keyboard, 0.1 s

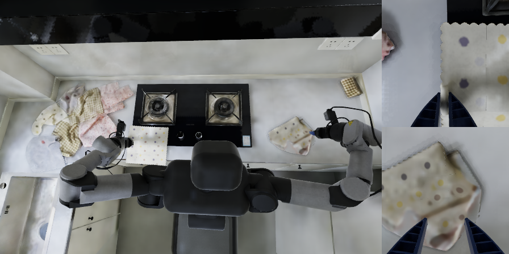R 598 1064 269, -9 96 28, 100 8 5, 44. L -465 1133 262, -5 93 37, 100 7 -3, 9. Camera 1196, -7 96 28, 100 7 0

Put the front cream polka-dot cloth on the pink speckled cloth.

L> a16 r6 w1 i1 j2 x9
